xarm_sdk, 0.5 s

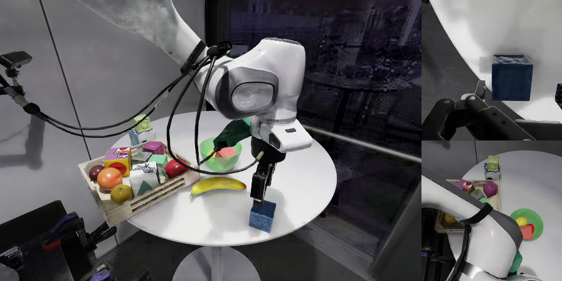R 560 -286 90, 0 0 -100, 94 33 0, 77. Camera 194 -491 457, 60 64 -47, 73 -69 -1
arm.set_servo_cartesian([560.1, -285.6, 89.6, -179.9, -0.2, 109.1])
arm.set_gripper_position(776)

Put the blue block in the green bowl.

arm.set_servo_cartesian([558.8, -298.4, 85.7, -179.9, -0.2, 109.8])
arm.set_gripper_position(777)
